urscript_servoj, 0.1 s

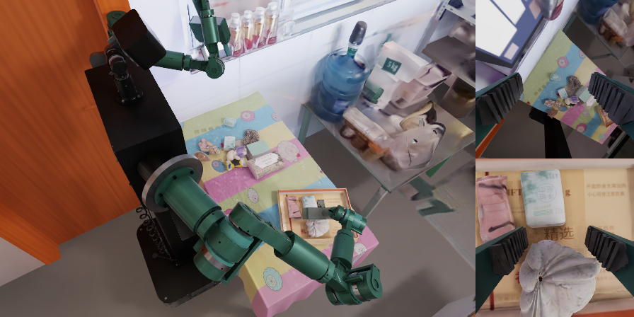R joints -59 45 39 -78 66 50 -28, 480 -302 44, 21 36 -91, 88 -47 2, 71. L joints 8 107 -118 -108 77 143 17, 397 434 397, 28 -1 -96, 60 -78 18, 80. Camera -75 -649 1230, 27 52 -81, 89 -46 0
servoj([-1.0255, 0.7909, 0.6747, -1.3573, 1.1532, 0.8813, -0.4894]) # right
rq_move(30) # right
servoj([0.1353, 1.8758, -2.0640, -1.8848, 1.3470, 2.5004, 0.3026]) # left
rq_move(0) # left

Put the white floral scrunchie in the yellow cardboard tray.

servoj([-1.0248, 0.7973, 0.6730, -1.3521, 1.1445, 0.8811, -0.4850]) # right
rq_move(37) # right
servoj([0.1353, 1.8695, -2.0644, -1.8858, 1.3464, 2.5014, 0.3085]) # left
